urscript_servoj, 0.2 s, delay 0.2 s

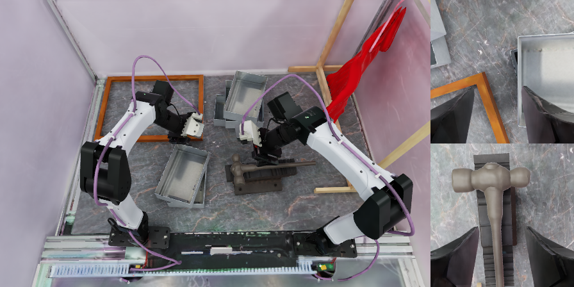R joints 34 86 79 -61 -32 -56, 230 -70 201, -4 62 -78, 99 10 2, 55. L joints -12 96 77 -60 43 95, 319 145 154, -2 -70 -71, -93 26 -24, 55. Camera -165 30 998, 48 4 -88, 5 -100 -2
servoj([0.5850, 1.5044, 1.3833, -1.0684, -0.5622, -0.9748]) # right
rq_move(94) # right
servoj([-0.2081, 1.6817, 1.3440, -1.0559, 0.7540, 1.6626]) # left
rq_move(97) # left

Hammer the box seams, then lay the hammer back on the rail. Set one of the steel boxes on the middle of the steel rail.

servoj([0.5987, 1.5029, 1.3979, -1.1078, -0.5864, -0.9826]) # right
servoj([-0.1983, 1.7158, 1.3169, -1.0892, 0.7750, 1.6738]) # left
rq_move(95) # left
